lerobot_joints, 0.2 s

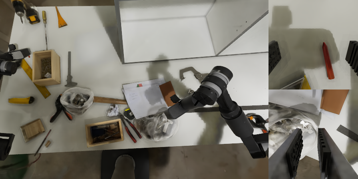R joints -41 67 50 -101 52 121 19, 464 -260 193, 0 0 -100, 51 -86 1, 17. L joints -133 -80 108 -35 -4 38 -25, 836 600 34, 63 15 -76, 24 -97 1, 77. Camera 381 -52 870, 25 -3 -97, -1 -100 3
{"right_j1.pos": -41.3, "right_j2.pos": 67.2, "right_j3.pos": 50.1, "right_j4.pos": -100.7, "right_j5.pos": 52.2, "right_j6.pos": 121.4, "right_j7.pos": 18.9, "right_grip.pos": 22, "left_j1.pos": -133.5, "left_j2.pos": -80.2, "left_j3.pos": 107.7, "left_j4.pos": -34.6, "left_j5.pos": -4.0, "left_j6.pos": 38.3, "left_j7.pos": -24.8, "left_grip.pos": 96}

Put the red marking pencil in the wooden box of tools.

{"right_j1.pos": -41.3, "right_j2.pos": 67.2, "right_j3.pos": 50.1, "right_j4.pos": -100.7, "right_j5.pos": 52.2, "right_j6.pos": 121.4, "right_j7.pos": 18.9, "right_grip.pos": 20, "left_j1.pos": -133.7, "left_j2.pos": -80.3, "left_j3.pos": 107.8, "left_j4.pos": -33.6, "left_j5.pos": -4.0, "left_j6.pos": 37.6, "left_j7.pos": -24.8, "left_grip.pos": 95}
